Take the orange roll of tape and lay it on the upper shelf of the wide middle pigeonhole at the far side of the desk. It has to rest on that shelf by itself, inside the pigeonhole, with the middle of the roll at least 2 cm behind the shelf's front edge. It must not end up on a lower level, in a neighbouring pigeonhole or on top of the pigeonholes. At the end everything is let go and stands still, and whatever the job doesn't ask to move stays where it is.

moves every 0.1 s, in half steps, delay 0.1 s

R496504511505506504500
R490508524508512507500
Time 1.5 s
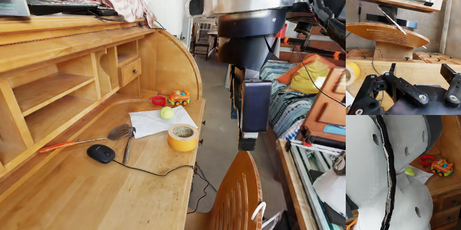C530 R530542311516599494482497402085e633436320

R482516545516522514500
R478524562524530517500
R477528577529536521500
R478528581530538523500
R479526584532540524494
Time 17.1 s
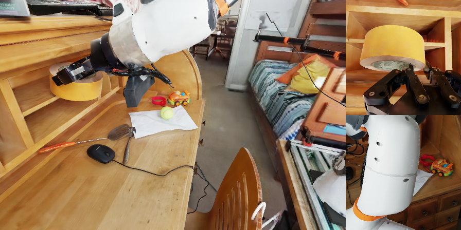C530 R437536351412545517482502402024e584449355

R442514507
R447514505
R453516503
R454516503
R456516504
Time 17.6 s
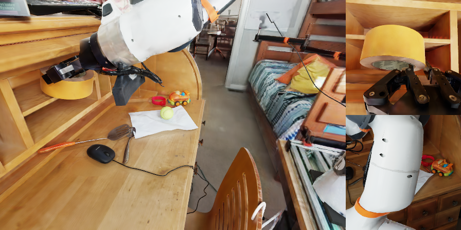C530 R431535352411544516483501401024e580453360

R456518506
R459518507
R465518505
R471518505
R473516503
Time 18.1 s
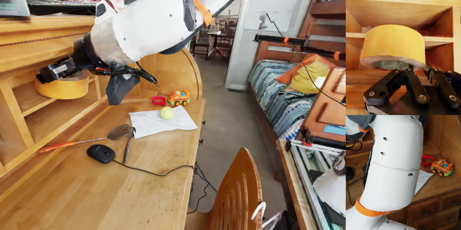C530 R428536352411543515483501401024e578455361

R475516504
R475516504
R478514503
R482510502
R491508501
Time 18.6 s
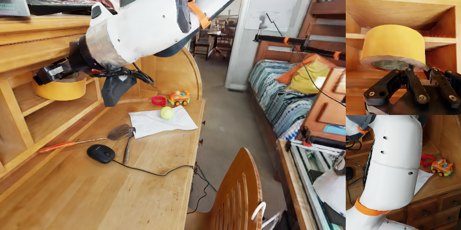C530 R426537352411544516483501401024e576457362

R497504501
hold
hold
R502502501499500502524
R502502501499500502524
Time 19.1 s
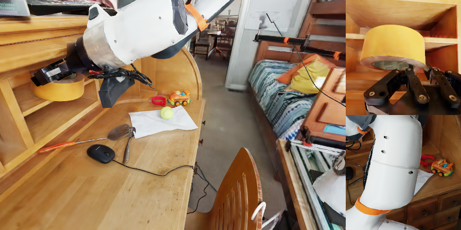C530 R425537352411544516483501401024e575458363

R502502501499500502524
R503502499499500502516
R503502497499498502508
R504502495
R506502496
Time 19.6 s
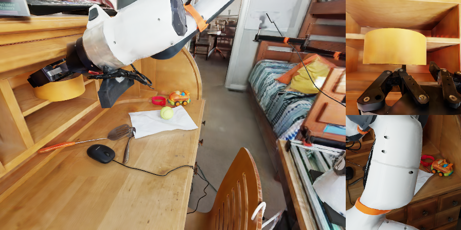C530 R424537353411543516483502402048e575458363

R506502496
R505502498
R506502500
R506504500
R506504500
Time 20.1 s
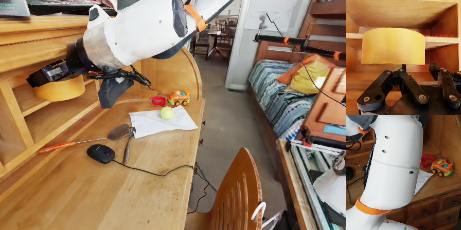C530 R424537353411542516483501401048e575458363

R511506500501500498529
R518510498501500498529
R527504497501500498526
R535498495501502498517
R542490495501502498509
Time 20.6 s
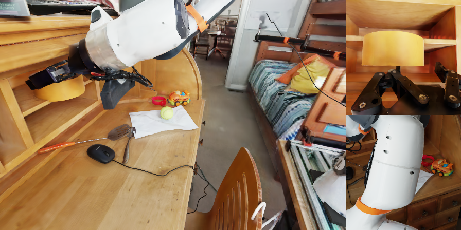C530 R425538352411543515484500401072e576458364

R546484497
R556474496
R568468494503502497500
R588478503503504491492
R604490513501504484492
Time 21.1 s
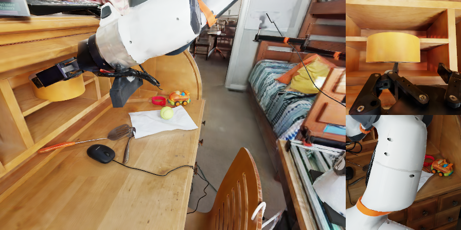C530 R431536350411543514484499401075e581454362

R599518532501508479478e554448449
R589538548498510476484
R569544545497510478486
R536544542498508480489
R509536541500506483493
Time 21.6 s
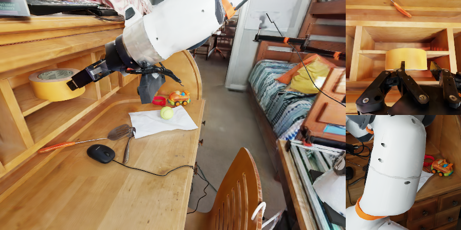C530 R445540356416552516480499402052e587448358

R479522529500504487493
R454510516498500493500
R436500507
R428498507
R423500509
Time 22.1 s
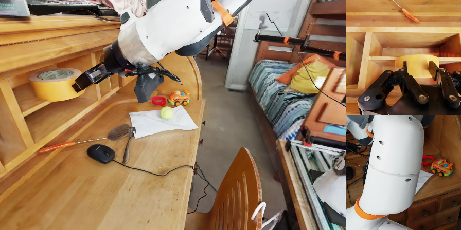C530 R442543362420556520476500403045e584451360

R422502511
R426504510
R432504508499494497500
R464496500499494496500
R494488494498496495500
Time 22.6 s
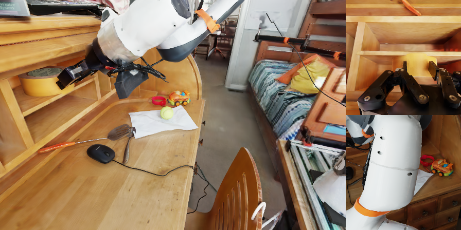C530 R431543365420557520476500403045e578456362

R528478486498496493509
R548468483498496493509
R562464486501498492506
R557468494502500494500
R558472499505500493506
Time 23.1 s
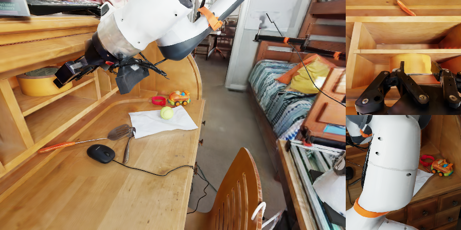C530 R434541362421559517478498402054e579454361

R554476498502500494506
R552478497500502494505
R545480499
R540480499
R539480499
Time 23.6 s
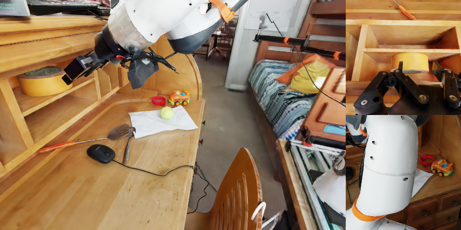C530 R440538361422560517479500402059e584449356

R536480500
R536480500
R532480499499502497500
R526482498
R520484498
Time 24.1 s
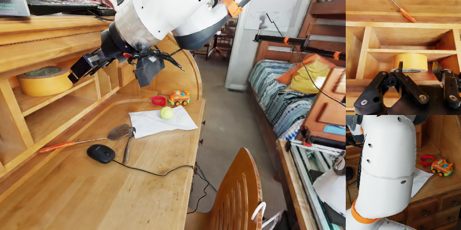C530 R444537360422561517479500402059e586447353

R516486501
R515486501
R512488502
R508490501
R504496499
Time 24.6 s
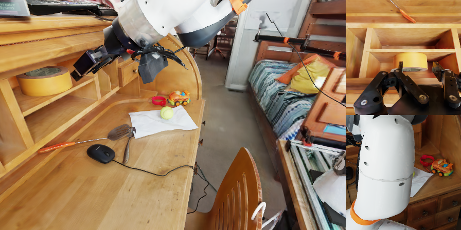C530 R446535360423561517477499403059e588445351

hold
R497504497
R494504498
R494504498
R494502498
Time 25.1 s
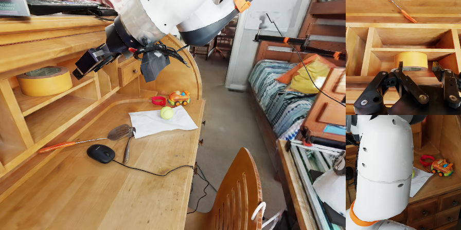C530 R447535360423561518478500403059e589445350

R494502498
R494502500
R496502501
R496502501
R496502501
R496502501
R496502501
R496500501
R494498500
R496498501
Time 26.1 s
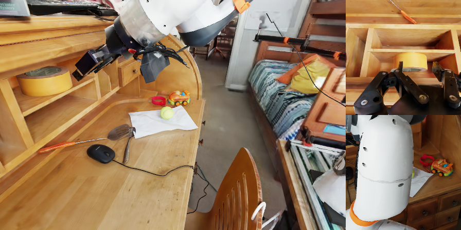C530 R447535360423562517478500402059e588445350

R496498501
hold
hold
hold
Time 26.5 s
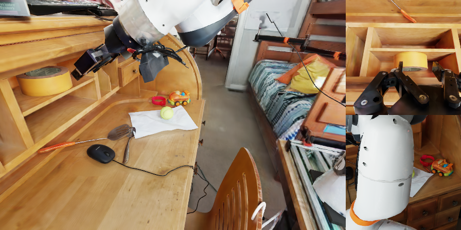C530 R446535360423561517478500402059e588445351

done
